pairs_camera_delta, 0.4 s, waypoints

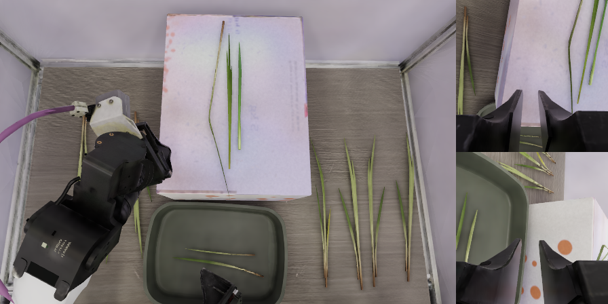R -50 264 614, -81 -38 45, -4 -73 -68, 21. L -128 -3 551, 8 -56 83, 94 -23 -25, 17. Camera 851, 2 -21 -98

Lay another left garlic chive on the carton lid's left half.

R: position x=+27 y=-12 z=-79 rotation rx=+26.2 ry=-1.3 rz=-5.5 grip=+1 | L: position x=-135 y=+67 z=+49 rotation rx=-0.8 ry=-10.1 rz=+7.0 grip=-1
